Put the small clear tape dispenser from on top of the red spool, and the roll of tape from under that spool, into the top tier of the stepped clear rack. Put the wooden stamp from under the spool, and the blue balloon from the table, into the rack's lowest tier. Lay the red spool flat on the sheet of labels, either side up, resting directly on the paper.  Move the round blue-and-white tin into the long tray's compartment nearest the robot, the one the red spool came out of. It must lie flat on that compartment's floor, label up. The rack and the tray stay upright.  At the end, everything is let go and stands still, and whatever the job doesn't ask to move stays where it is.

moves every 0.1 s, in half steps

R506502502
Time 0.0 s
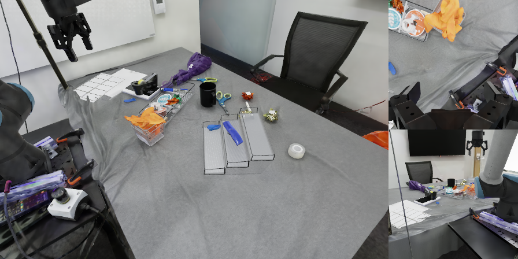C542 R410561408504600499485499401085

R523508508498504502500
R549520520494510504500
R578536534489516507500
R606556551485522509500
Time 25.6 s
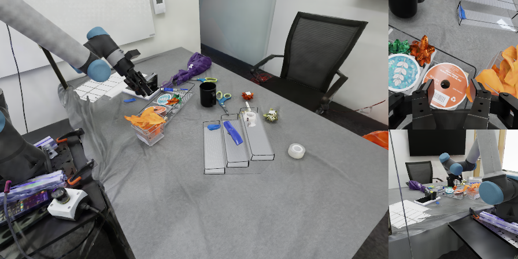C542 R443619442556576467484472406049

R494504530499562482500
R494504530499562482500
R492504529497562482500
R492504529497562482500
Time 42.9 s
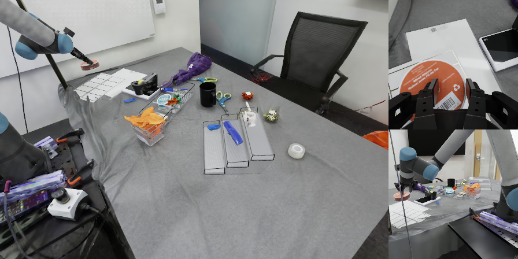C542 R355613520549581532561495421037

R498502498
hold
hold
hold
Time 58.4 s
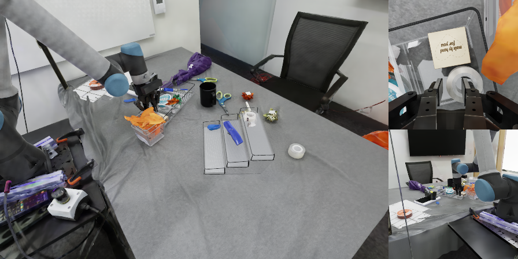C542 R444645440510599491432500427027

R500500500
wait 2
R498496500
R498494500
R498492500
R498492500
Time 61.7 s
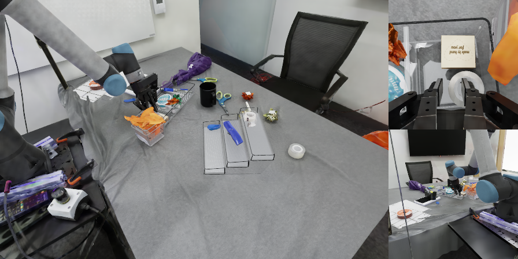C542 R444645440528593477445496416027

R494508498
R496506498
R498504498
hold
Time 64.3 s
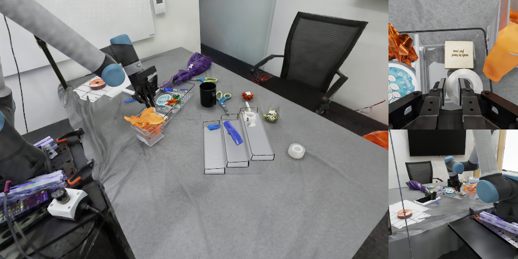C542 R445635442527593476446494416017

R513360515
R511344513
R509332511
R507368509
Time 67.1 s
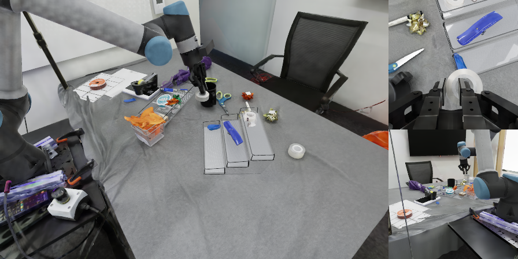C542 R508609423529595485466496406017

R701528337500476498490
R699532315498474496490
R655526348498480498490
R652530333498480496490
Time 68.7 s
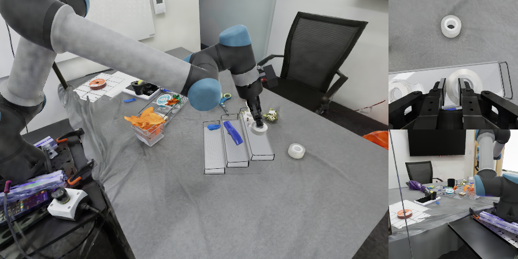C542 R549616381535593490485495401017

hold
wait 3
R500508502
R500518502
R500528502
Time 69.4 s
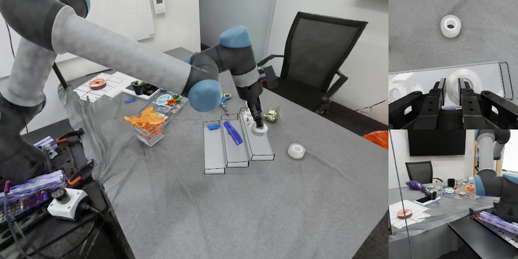C542 R549617380535593490485495401017

R498538504
R498542504
R498546504
R496546504
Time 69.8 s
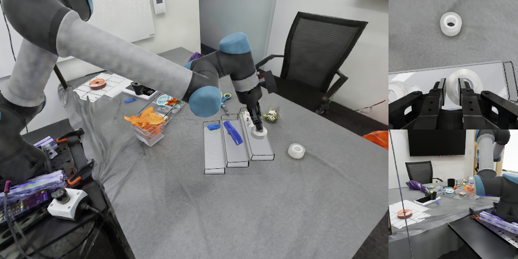C542 R549621380535593490485495401017

R496548504
R496538504
R496528504
R496518504
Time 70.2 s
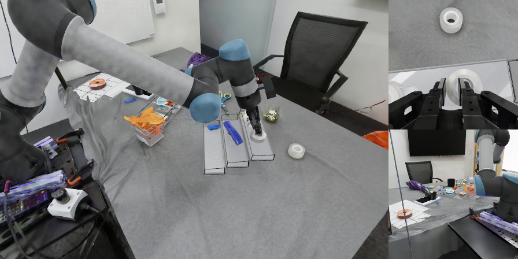C542 R549625380535593490485495401017

R496512504
R496508504
R498504504
hold
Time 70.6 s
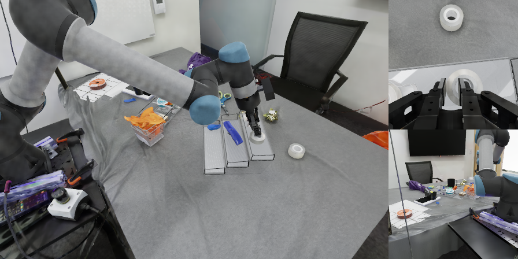C542 R549627381535593490485495401017

hold
R500496500500500500514
R500496500500500500510
R500496500500500500510
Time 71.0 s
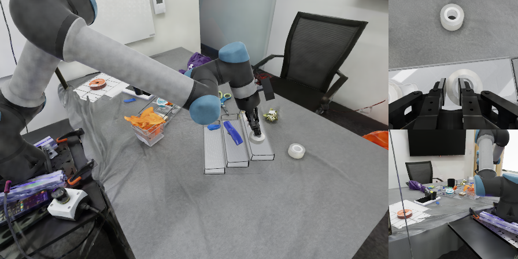C542 R549627381535593490485495401017

R500496500500500500510
R500496498500500500510
R502496498
R502496498
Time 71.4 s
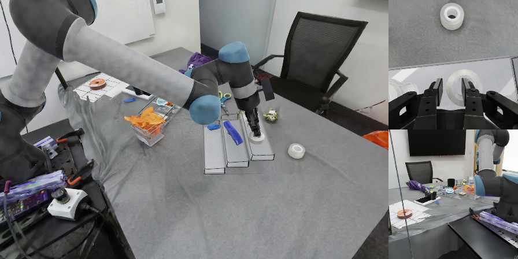C542 R549627381534593490485495401027

R502496498
R502496498
R502496498
R502496498
R502496500
hold
R500482500
R500470500
R492446501500500500473
R484426505500500500473
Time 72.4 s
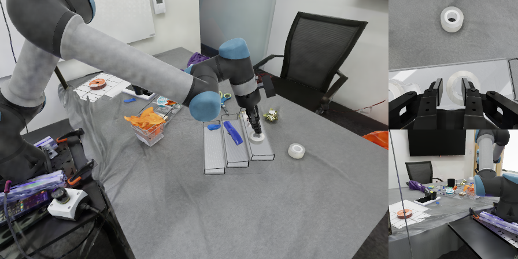C542 R549623381535593490485495401027

R471398508500500500473
R459378511
R463402511500500500482
R471432510
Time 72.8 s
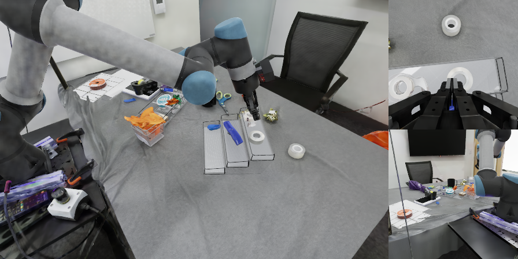C542 R545610382535593490485495401001

R481464509
R487486507
R492496505
R494502504
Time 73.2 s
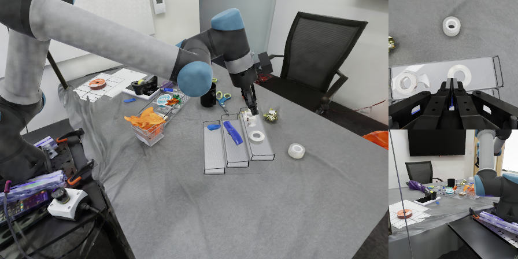C542 R544606382535593490485495401001

R496504502
R498506502
R500506500
R502504500
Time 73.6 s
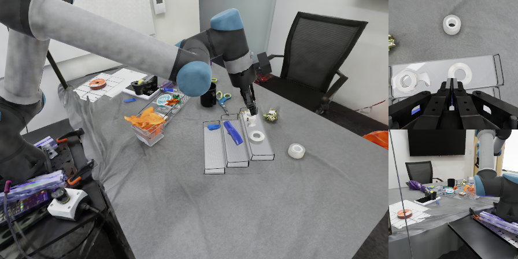C542 R543607382535593490485495401001

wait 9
R491502509500494502499
R465510537497482508499
R423520580495464514499
R372532626490442521499
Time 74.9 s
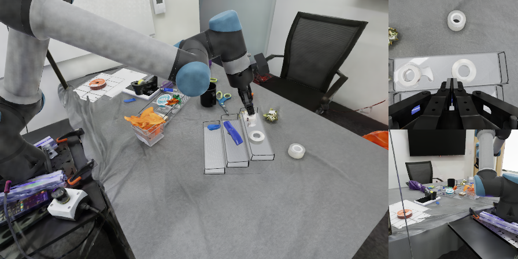C542 R540609386533594491492493401001

R316542666488420529499
R343534638490432523499
R303540653490420527499
R267546658489408531499
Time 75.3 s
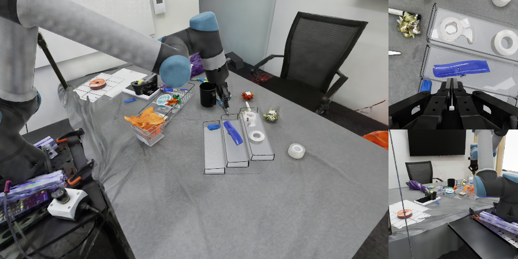C542 R520614404524597495523489403001

R305536627492426525499
R271542632494414528499
R247546624494408530499
R294536596496426524499
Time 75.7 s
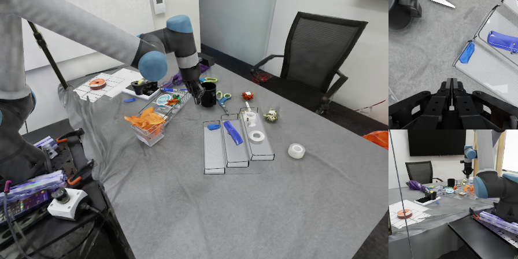C542 R494619421514599499557491418001

R276538591496422524499
R279536577496424524499
R288534565498428522499
R326528548499442518499
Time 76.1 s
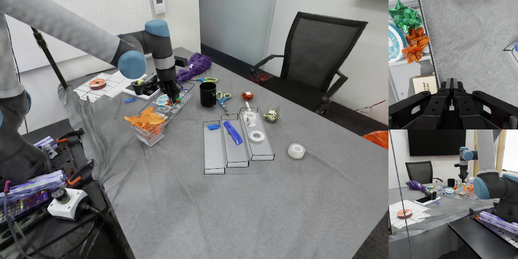C542 R468624431504600500580497440001

R377518530499460512499
R424510516499476508499
R459504509500488504499
R478500504500494502499
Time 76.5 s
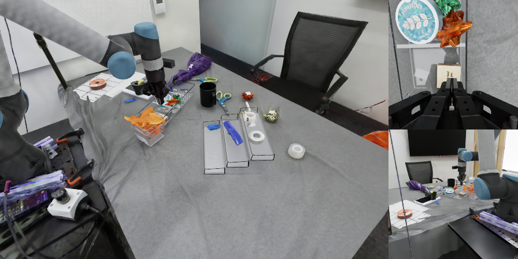C542 R457626433500600500587500450001

R488498503
R492498501
R494498502
R496498500
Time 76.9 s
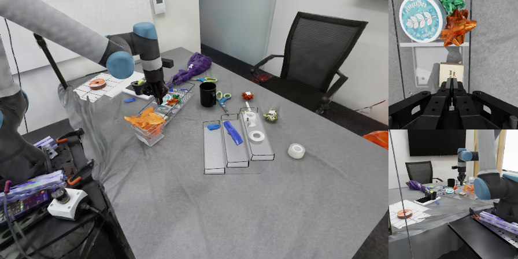C542 R456626434500600500587500451001

hold
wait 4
R502512500
R502524500
R502536500
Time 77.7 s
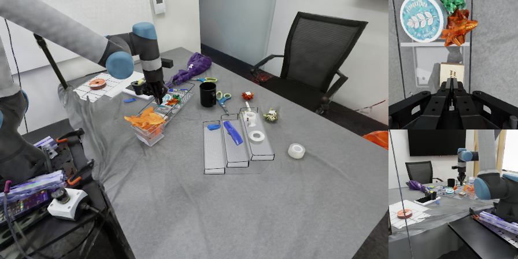C542 R456627434500600500587500452001

R500544498
R500538498
R498538498
R498536498
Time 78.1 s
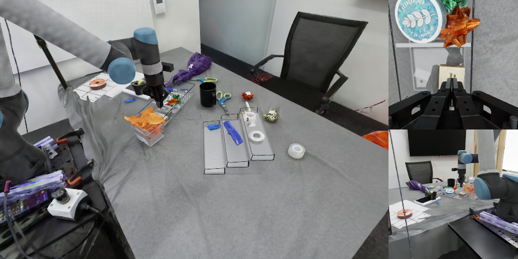C542 R456631434500600500587500452001

R500536498
R500536498
R500534498
R500532498
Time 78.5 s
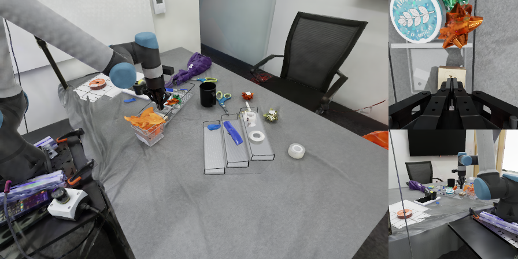C542 R456634434500600500587500452001

R500530498
R500528498
R498526498
R498524498
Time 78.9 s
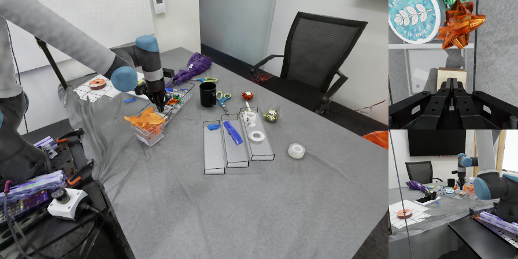C542 R456637434500600500587500452001

R498524498
R500522498
R500520498
R500518498
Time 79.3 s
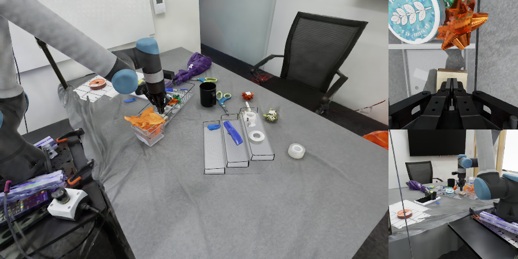C542 R456639434500600500587500452001

R500516498
R500516498
R500514498
R500514498
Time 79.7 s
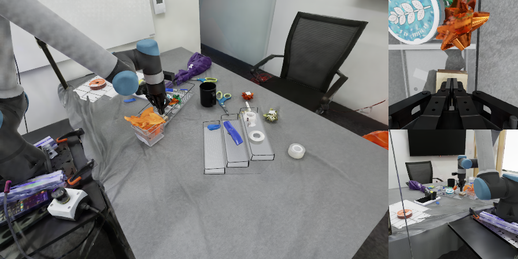C542 R456640434500600500587500452001

R498514498
R498514498
R498514498
R500514498
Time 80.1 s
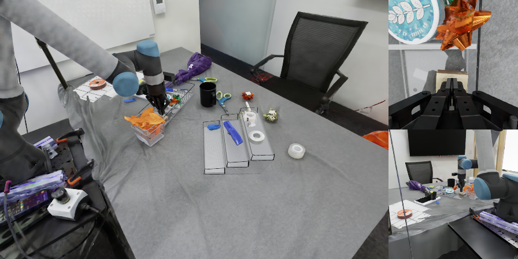C542 R456641434500600500587500452001

R500514498
R500514498
R500514498
R500514498
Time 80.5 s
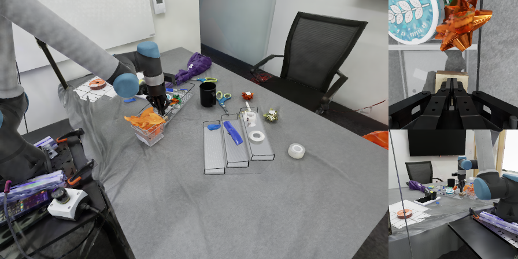C542 R456642434500600500587500452001

R500512498
R498510498
R498508498
R498506498
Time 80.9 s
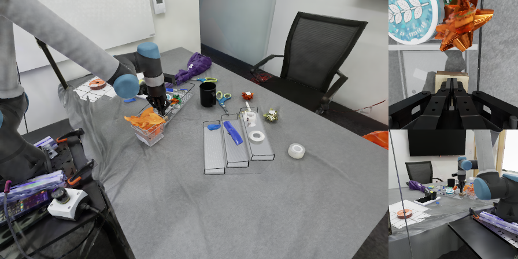C542 R456643434500600500587500452001

R500506498
R500504498
hold
hold
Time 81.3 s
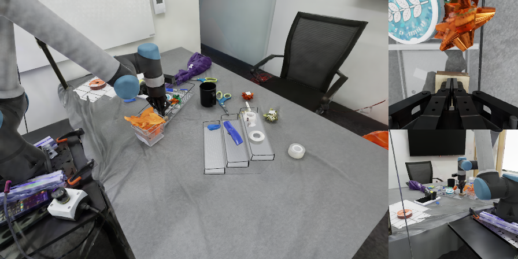C542 R455644434500600500587500451001

hold
hold
hold
hold
R500500500
hold
hold
hold
hold
hold
R500502500
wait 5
R500502500
hold
hold
hold
hold
R498502504
R495502508
R493502513
R491502517
R488502519
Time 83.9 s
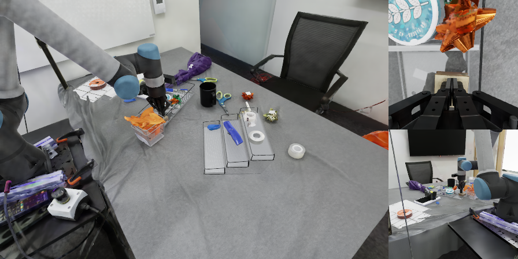C542 R455644434500600500587500451001

R486502521
R486502521
R486502523
R486502523
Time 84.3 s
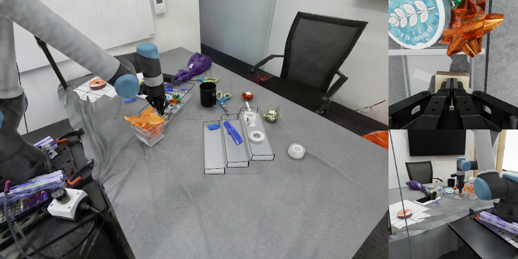C542 R454644436500600499587499451001

R484502523
R484502523
R484502523
R486502523
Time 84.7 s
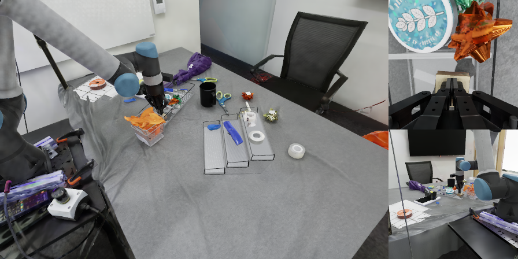C542 R453644438500600499587499451001

R486502523
R486502523
R486502523
R484502525
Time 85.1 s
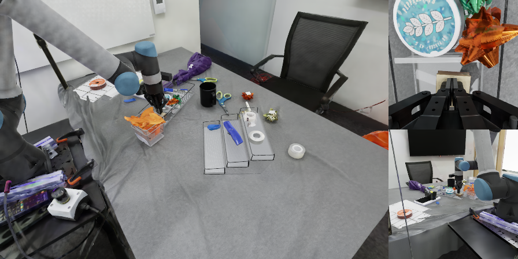C542 R452644440500600499587499451001

R484502525
R486502519
R491502515
R493502511
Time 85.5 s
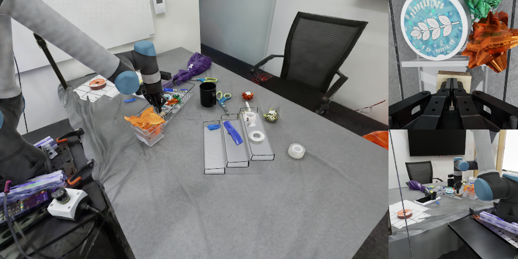C542 R451644442500600499587499451001

R493498508
R495494508
R494494504502500502514
R494492500502500500509
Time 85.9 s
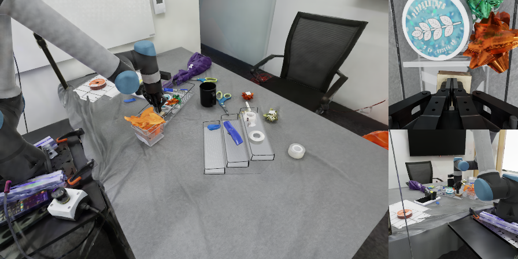C542 R451644442500600499587500451001

R494492498502500500509
R496492496500500500509
R498492494
R498492494
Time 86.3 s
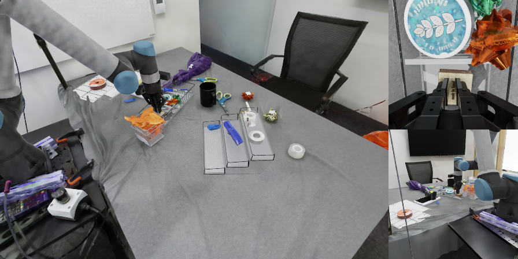C542 R450644442499600500587500451010

R500494494
R501494492500500498520
R501494492502500498520
R501492492502500498520
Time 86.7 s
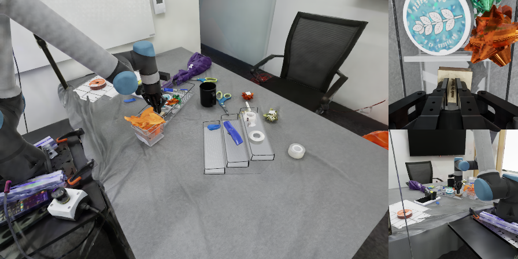C542 R450644441499600499587500451014

R501492492502500498520
R501492492500500500512
R501492492
R500494494
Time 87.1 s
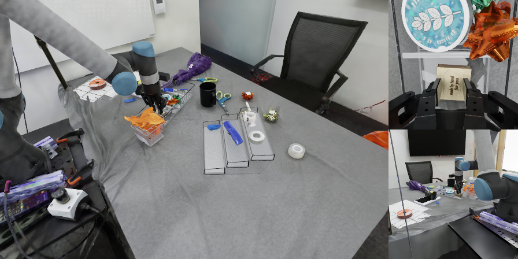C542 R449644440499600500587500451030

R501494492
R500494494
R500494494500500498526
R502492496502500498526
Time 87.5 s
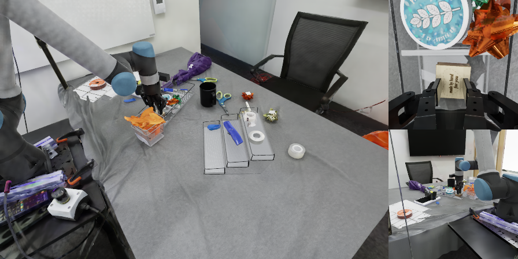C542 R449644439499600499587500451030

R502492498502500498526
R502492500502500498526
R502492500500500498518
R502494500
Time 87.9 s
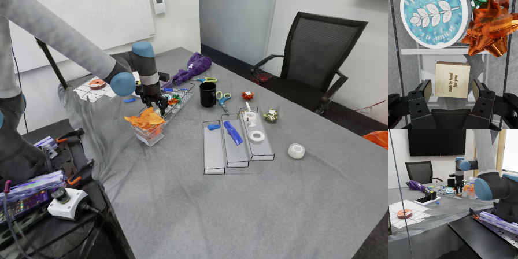C542 R449643439500600500587500451056

R502496500
hold
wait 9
R500502504500508500500
R500502506500516500500
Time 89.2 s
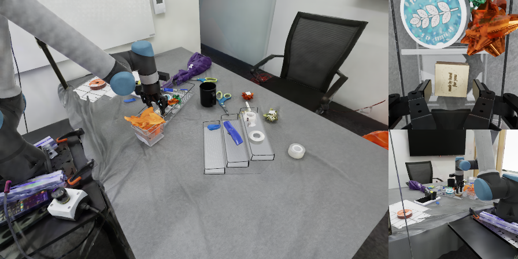C542 R449643439500600500587500451056

R502504506500516500500
R502506504500512500500
R502508502500508500500
R502510502
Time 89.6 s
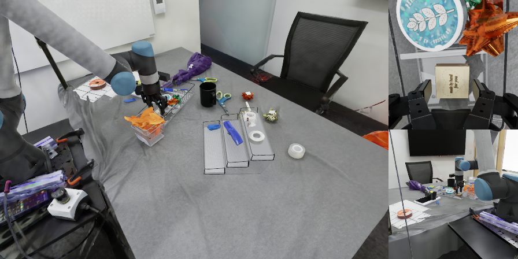C542 R449643439500600500584500446056

R502510502
R502510500
R500510500
R500508500
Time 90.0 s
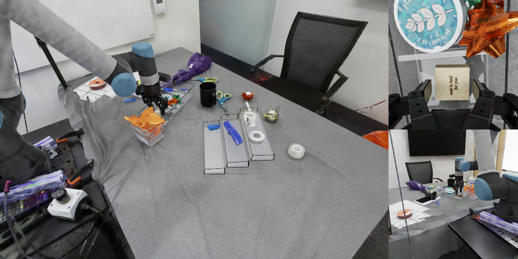C542 R450644439500600500584500445056

R500510500
R500510500
R500510500
R498510500
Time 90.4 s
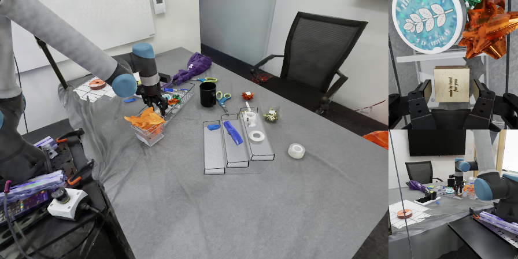C542 R450645439500600500584499445056

R498510498
R498512498
R498512498
R498510498
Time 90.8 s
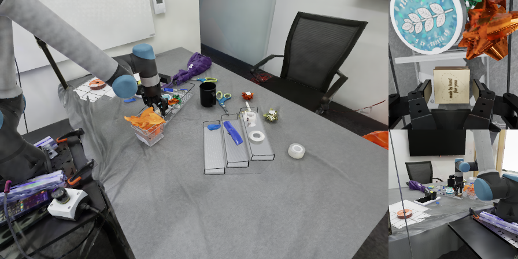C542 R450646440501600500584499445056

R498508498
R498506498
R498504498
R498504498
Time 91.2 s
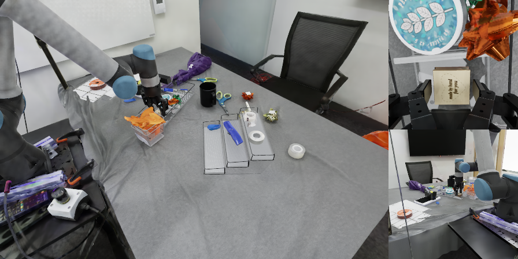C542 R450647440500600500584499445056

hold
hold
hold
hold
hold
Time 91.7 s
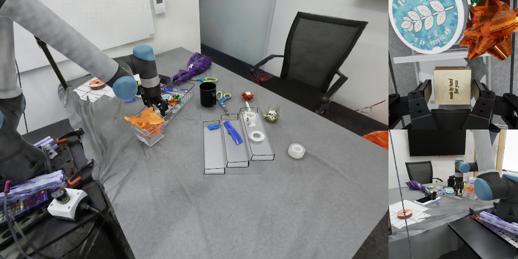C542 R449647439500600500584500445056

R500498500500500500460
R500498500500500500460
R500498500500500500460
hold
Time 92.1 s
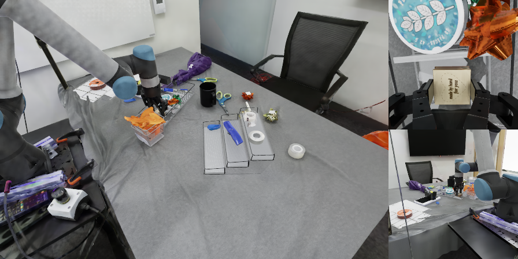C542 R449647439500600500584500445047

R500498500500500500460
R500498500500500500460
R500498500500500500460
R500500500500500500460
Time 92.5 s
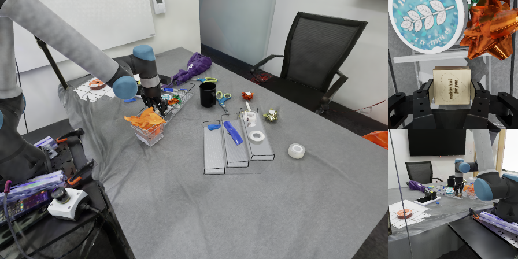C542 R449647439500600500584500445047

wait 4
R502486500
R502474500
R502454500
R502436500
R504410500
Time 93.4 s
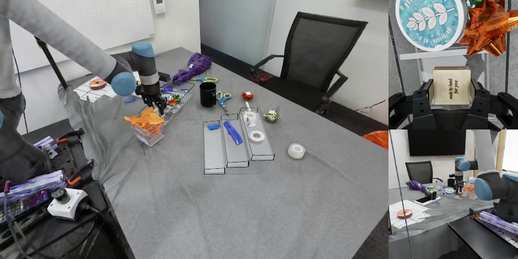C542 R449643439500600499584500445047

R504390500
R504362500
R504342502
R504372502
